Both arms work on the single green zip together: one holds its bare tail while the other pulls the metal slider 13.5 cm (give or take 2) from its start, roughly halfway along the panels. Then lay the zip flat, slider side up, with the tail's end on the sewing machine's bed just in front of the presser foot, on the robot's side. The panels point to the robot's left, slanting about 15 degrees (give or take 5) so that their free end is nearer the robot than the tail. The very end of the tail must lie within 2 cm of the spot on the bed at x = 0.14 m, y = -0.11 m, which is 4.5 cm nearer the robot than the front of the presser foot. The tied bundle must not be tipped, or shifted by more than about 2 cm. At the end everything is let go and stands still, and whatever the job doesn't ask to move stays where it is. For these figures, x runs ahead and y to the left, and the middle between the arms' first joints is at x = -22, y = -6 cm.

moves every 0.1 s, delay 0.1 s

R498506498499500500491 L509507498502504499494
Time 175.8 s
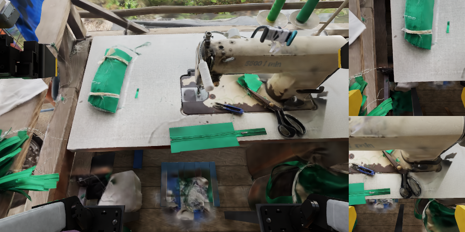C562 R594567315499588548600500503093 L426571311499591542600499503093

R496512496498500500491 L517513497504509497494
R495519493498499500483 L529519495506513496486
R493518493501499500487 L537516495510516495489
R492515492503499499493 L542515497512517494494
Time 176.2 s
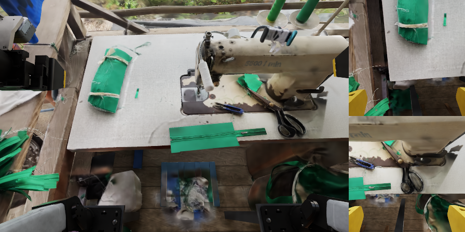C562 R594574314497591542600501504076 L431578309504592540600497497080

R494504496505500499500 L530507501511512495500
R495505498505501498487 L529507503511512495490
R495509499504501498487 L532510503511513494490
R494516495502501499493 L540517499511515493495
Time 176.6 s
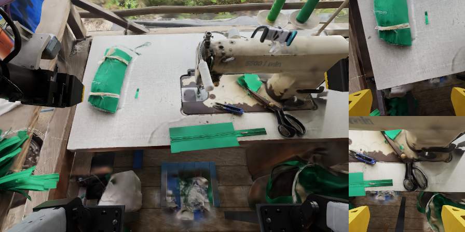C562 R591579311496591541600501506063 L440584307512589545599494484070

R497508497503502499500 L530508501510511494500
R497507499504502499487 L530506503511511494490
R496509499504502498487 L533507504511511493490
R494516497503501498493 L541515500511514492494
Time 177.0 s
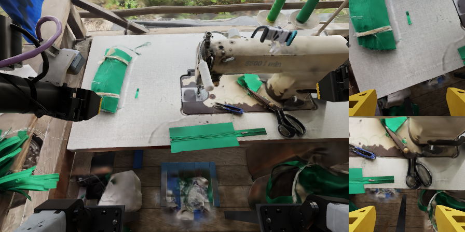C562 R589586309496592539600502507051 L449591305521586547595493471061

R497509498503502498500 L531507501509510493500
R498509500503502499487 L530505504510509492490
R497510500504502499487 L534506505511510491490
R494517498503502499493 L542514501510513491495
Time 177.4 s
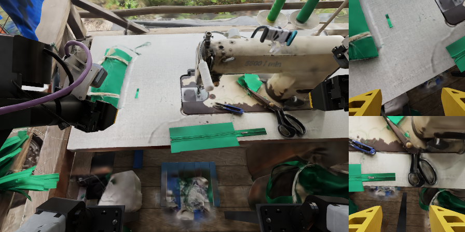C562 R587592307496593537600501508039 L459597304530582548591491459051

R496510499503502499500 L532506502508509492500
R497508501504502498487 L531503505510509491490
R497510502504502498487 L534504506511510490490
R494517500502502498493 L542512502510513490494
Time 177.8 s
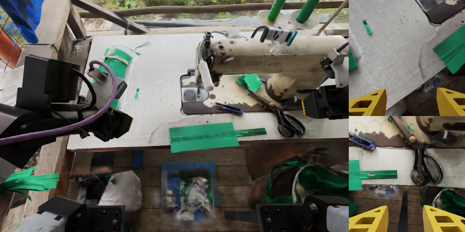C562 R585598306496593536600501508026 L468604303538579548585490448042

R497511501503502499500 L533504502509510491500
R497510503503502499487 L534501506510509490490
R497511503504502499487 L537504507510510490490
R495517502503502499493 L545512503509514490494
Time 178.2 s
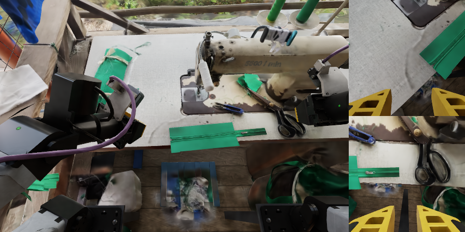C562 R584604305496594533600501509014 L477609302547574547578490438032

R497511502503502499500 L534507504507510492500
R497510504503502499489 L534504506508510491492
R496511506504502499489 L538502507510511489492
R494518504502502499500 L546510504509514489495
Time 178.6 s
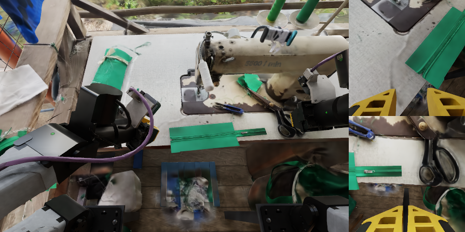C562 R582610304496595532600501510000 L487616302555570544570490429024

R496513503502502499500 L535505503507510491500
R497513506502502499500 L537500506509511490500
R496516508502502499500 L540498508510512489500
R494522506500502498500 L547507505510515489500
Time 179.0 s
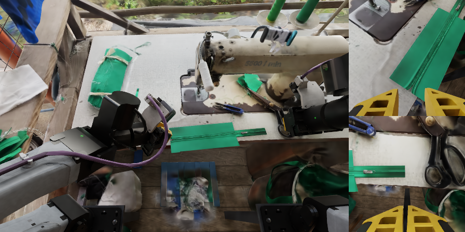C562 R580616304495595531599501510000 L497622302563566541561491421021

R496516505 L535504502508512491500
R497515507 L537500503510513490500
R497517509502503499500 L541497506511514489500
R495523509500502499500 L547504505511516489500
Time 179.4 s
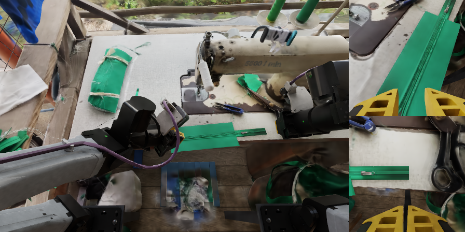C562 R578622304496595530599501511000 L506628303569562536552491415021

R496517507 L538498505510513490500
R496513509 L538487509512513488500
R497511509502502499500 L539480512513513487500
R497513508 L540484511512513488500
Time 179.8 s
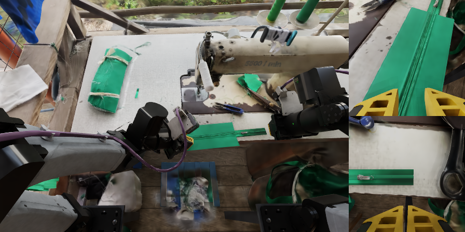C562 R576628305496596528599501511000 L514635303575559530543492410021

R498513506 L535489507510513490500
R498510506501501499500 L530489504509512491500
R499506505 L525487504508510492500
R499505505500501498500 L522486504507509492500
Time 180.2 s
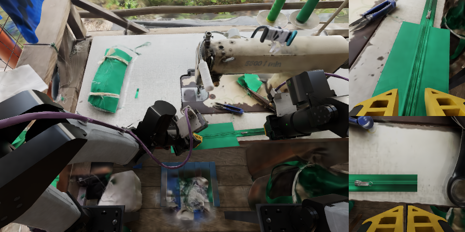C562 R575632306496596527599501511000 L521636304580554526534495406021

R499505504 L521487503507509493500
R499506503 L520490503506509493500
R500505504 L520491502506509493500
R500505504 L520492502506509493500
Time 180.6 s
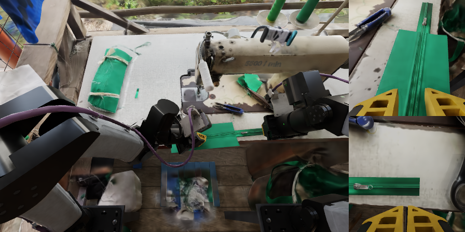C562 R575633307496596526599501512000 L524636305582552524530497405021

R500505502 L518490502506508494500
R501504501 L516488501505507494500
R501503501 L513487501505506494500
R502502501 L511489501504505495500
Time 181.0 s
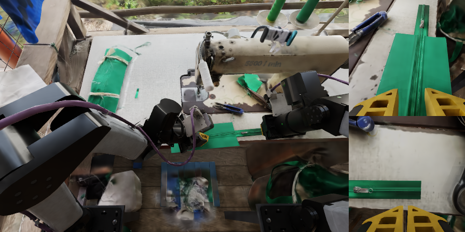C562 R574634308496596527599501512000 L526636305584550522526498404021

R502502500 L510490501504505496500
R502502500 L510491501503504496500
R501502500 L509492501503503496500
L506495499502502497500
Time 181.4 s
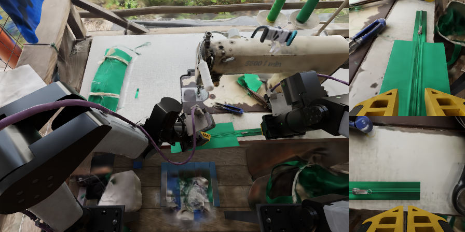C562 R574634308497596527599500511000 L528635306586547521524499403021

L503498499
hold
hold
hold
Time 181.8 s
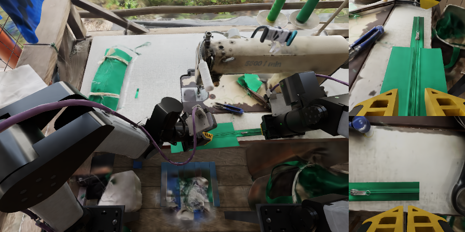C562 R575635308498596527599500510000 L529633306587545520522500402021

hold
R500502500 L506501501499501501500
R499503502 L512501501
R498506504 L524504502499502501500
R498507506 L531509500498503502500
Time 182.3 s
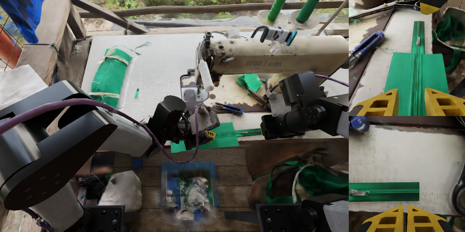C562 R575635308498596527599499510000 L532632306588543519520502402021

R497508506 L534513501497503503500
R498508506 L534513503497502504500
R498508505 L531514504496500505500
R499507505 L526515504496499505500
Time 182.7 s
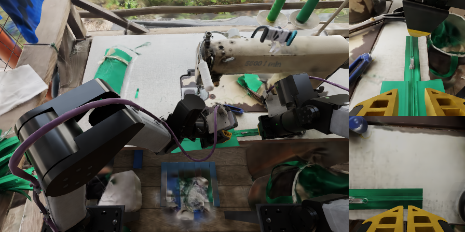C562 R574638309498596526599499511000 L544633307590541514514503401021

R499505504 L518517503495498506500
R499503504 L513517504495497506500
R499502503 L510516505495496506500
R499501502 L508515505495496506500
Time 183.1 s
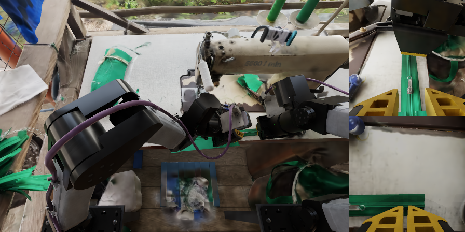C562 R574640310498596527599500510000 L555633307591540510509504400021

R500501501 L506515504495496506500
R500501500 L504515503495496506500
L501515503495496506500
R500502500 L501515503495496506500
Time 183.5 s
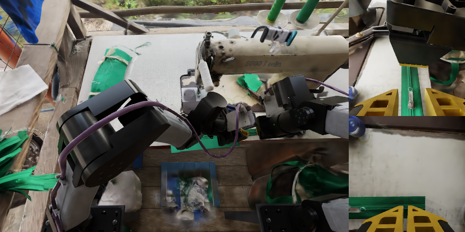C562 R574640310498596527599500510000 L559634308591540509507504400021

R500503500 L501514504495496506500
R500503500 L503514504495496506500
R500502500 L501514503495496506500
L498514502495495506500
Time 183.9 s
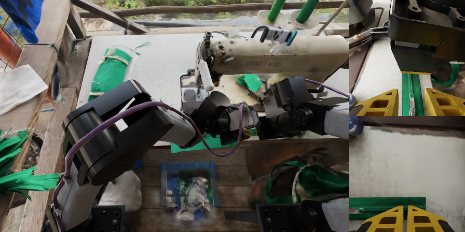C562 R574641310498596527599500510000 L561634308591540508507504400021

L495515502495495506500
L495514502495495506500
L494514503495495506500
L494514502496495506500
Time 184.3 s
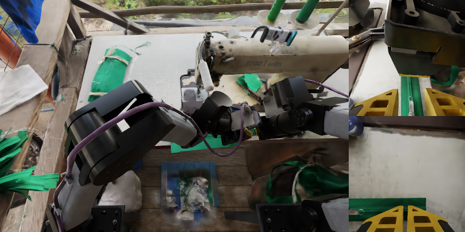C562 R574641310498596527599500510000 L561634308591541508507503400021

L495512502496496505500
L497508502498497503500
L498505501498498502500
hold
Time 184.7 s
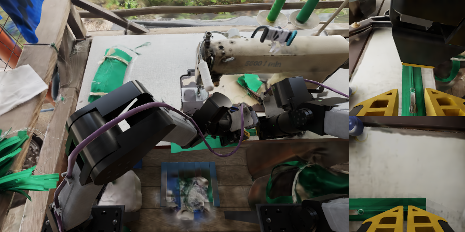C562 R574641310498596527599500510000 L560638309589545510510500401021

hold
L501498499
L501498499
L501498500
L500498500
L500498500
L500498500
L500498500
L500498500
L500498500
L500498500
L500498500
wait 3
L500498500
R501503497498500500505 L500501499
R502505494496500500500 L499505499
R503508489494500499500 L499508499
R504511485492500498500 L499511498
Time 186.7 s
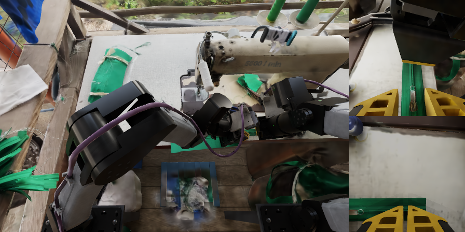C562 R574641310498596527599500510000 L560638309588546510511500401021

R505515480490501498500 L498513498
R507517476488501497500 L497513498
R507517477488501497500 L497511497
R507519474488501497500 L498509497
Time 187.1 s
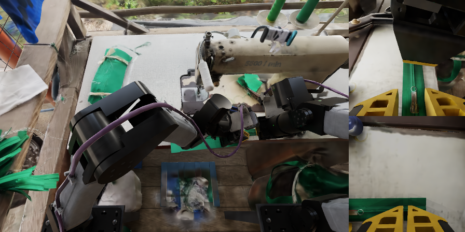C562 R574641310498596527599500510000 L560639309589545510511500401021

R508521472486501497500 L497509497
R508521472486501497500 L497509497
R508520472486501497500 L497509497499501501495
R508519472487501497500 L498507498500501501495
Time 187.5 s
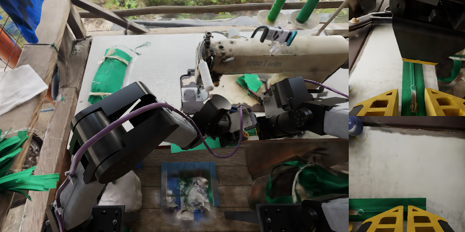C562 R574641310498596527599500510000 L560639309589545510511501401020

R508519472487501497500 L499505498500500501491
R508519472487501497500 L498505498499500501492
R508520472487501497500 L498505498499500501493
R508520472487501497500 L498505500499500502495
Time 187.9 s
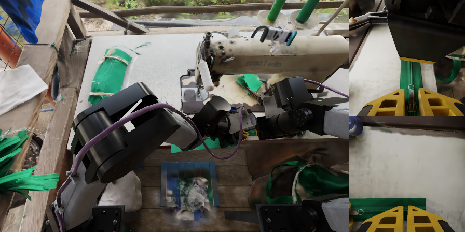C562 R574641310498596527599500510000 L560640308589544510511501401008

R508520472487501497500 L498505500499500502495
R508520472487501497500 L498504500499500502495
R508520472486501497500 L498504500499500502495
R508520472486501497500 L498501500499500502505
R508520472487501497500 L498498499
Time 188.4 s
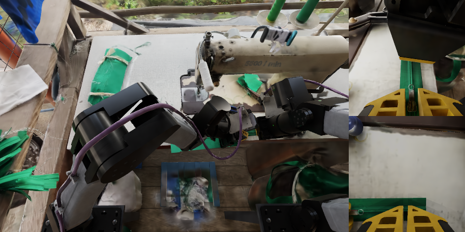C562 R574641310498596527599500510000 L560640308589544510511501401008

R508519472487501497500 L499495499
R508519472487501497500 L499492499
R508520472487501497500 L498490499
R508520472487501497500 L498490499
R508520472486501497500 L498491499
R508520472486501497500 L499490499
R508520472487501497500 L499490499
R508519472487501497500 L498490499
R508519472487501497500 L498490499
R508520472487501497500 L499491500
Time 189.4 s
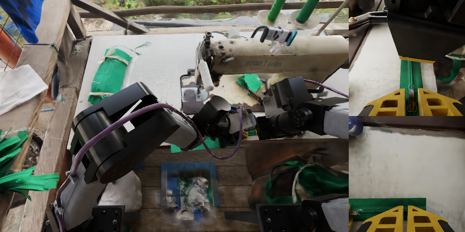C562 R574641310498596527599500510000 L560640308589545510511501401008

R508520472487501497500 L500491500
R508520472486501497500 L501491500
R508520472486501497500 L502491500
R508520472487501497500 L503492501
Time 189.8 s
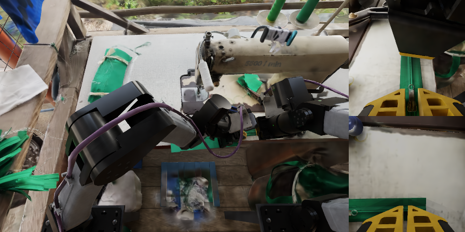C562 R574641310498596527599500510000 L559640308587548510511500401008

R508519472487501497500 L504492501501500497500
R508519472487501497500 L504493501501500497500
R508520472487501497500 L504493501501500497500
R508520472487501497500 L504493501501500497500
R508520472486501497500 L504493501501500497500
R508520472486501497500 L504493501501500497500
R508520472487501497500 L504493501501500497500
R508519472487501497500 L504493501501500497500
R508519472487501497500 L504493501501500497500
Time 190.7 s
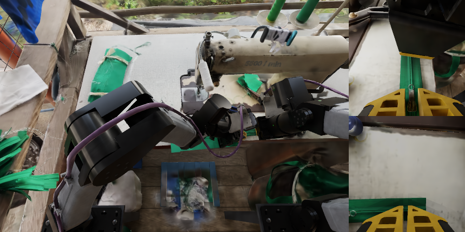C562 R574641310498596527599500510000 L559639308587548510511500401008

R508520472486501497500 L503494501
R508520472487501497500 L503495501
R508520472487501497500 L502496501
R508519472487501497500 L501498501
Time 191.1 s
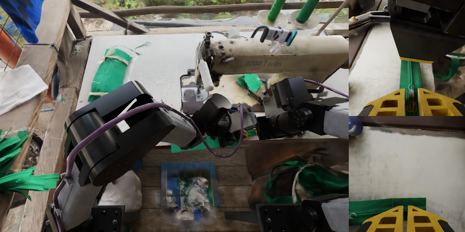C562 R574642310498596527599500510000 L559638308588547510511499401008

R508520472486501497500
R508520472486501497500
R508520472487501497500
R508519472487501497500
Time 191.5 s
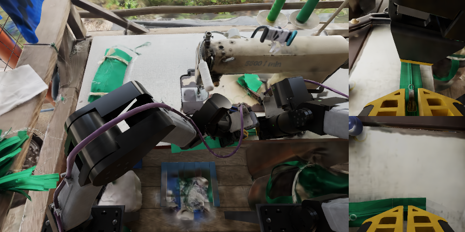C562 R574642310498596527599500510000 L560638308588546510511499401008

R508519472487501497500 L491500500501500500509
R508520472487501497500 L482500499
R508520472487501497500 L467501497
R508520472487501497500 L454506493
R508520472487501497500 L455509493
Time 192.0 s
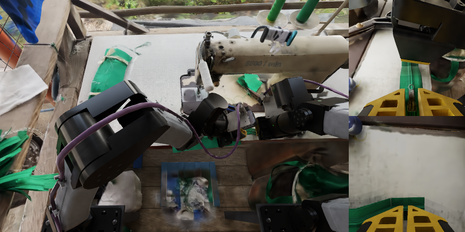C562 R574642310498596527599499510000 L556636307589544511512500401008

R508519472487501497500 L455507494
R509521470485501497500 L455506494
R508521471486501497500 L456508494
R508520472487501497500 L460507495
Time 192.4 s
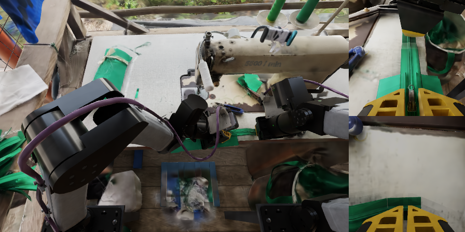C562 R574642310498596527599500510000 L545636306589545511512499401008

R507519472487500497500 L466507496
R508519472487500497500 L469507496
R508520472487500497500 L473508496
R508520472487500497500 L476508497
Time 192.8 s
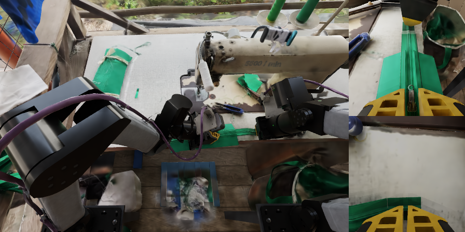C562 R574642310498596527599500510000 L535635305589544510512498401008

R508520472486500497500 L481508497
R508520472486500497500 L482508497
R508520472486500497500 L482508497
R508519472487500497500 L481509497
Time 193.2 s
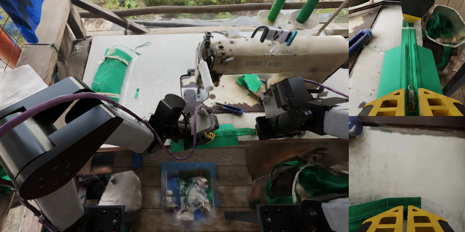C562 R574642310498596527600500510000 L531635304589544510511499401008

R507519472487500497500 L481509497
R507519472487500497500 L483509497
R508520472486500497500 L485509497
R508520472487500497500 L488509497
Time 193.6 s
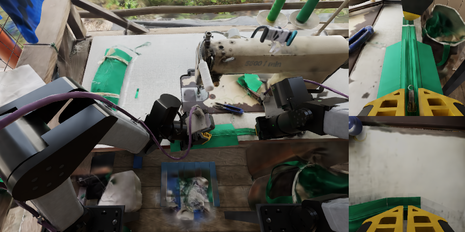C562 R574642310498596527600500510000 L529635304589544510511499401008

R508520472487500497500 L489510497
R508519472487500497500 L489510497
R508520472487500497500 L489510497
R508520472487500497500 L491509497
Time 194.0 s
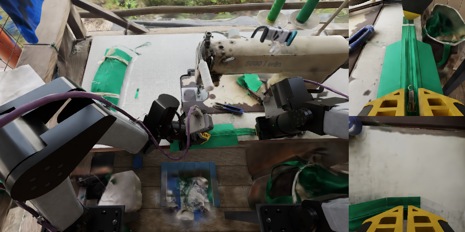C562 R574642310498596527600500510000 L528635304589544510511500401008

R508520472486500497500 L495506497
R508520472486500497500 L498504498
R507520472487500497500 L499503498
R507519473487500497500 L500503498
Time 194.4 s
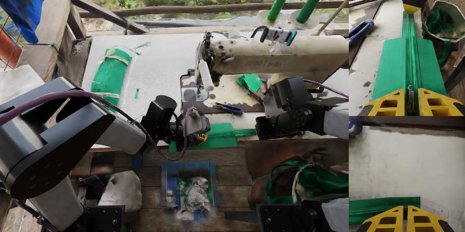C562 R574642310498596527600500510000 L526636304589545510511500401008

R508519473487500497500 L500503498
R508520472487500497500 L500502498
R508519473487500497500 L500502498
R507519472487500497500 L500502498
R508520473487500497500 L500502499
R508519473487500497500 L500502499
R508520472487500497500 L500502498
R507519473487500497500 L500502499
R508520472487500497500 L500502499
R508520472487500497500 L499502499
R508519473487500497500 L500502499
R508520472487500497500 L500502499
R508520472487500497500 L500502499
R508520473487500497500 L499502499
R508520472487500497500 L499502500
R504511485492500498507 L499502499
R500502497498499500500 L500502499
R499499503501499501500 L500502499
R500485500 L500501499
R500471497 L499500500
R500466496
R501458496501499501522 L494495500499500505500
R502459493500500500522 L489490500499499509500
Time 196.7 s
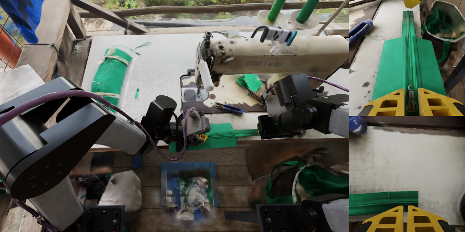C562 R574637310498596527600500510004 L526637303589545509511500401008

R505462488499499500535 L476486504500498509500
R507465485498499500523 L465484510501496507500
R508471486499499500512 L465490512501496505500
R510473485499499500523 L462497507500497504500
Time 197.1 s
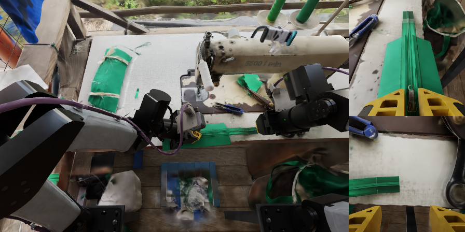C562 R574628308498596528600500510043 L519633305586550511514499401008

R512473484499499500523 L461500504
R511474487500498500512 L467498503501500502500
R511474487500497501520 L466495507502499500500
R512475485500497501519 L465494506502500500500
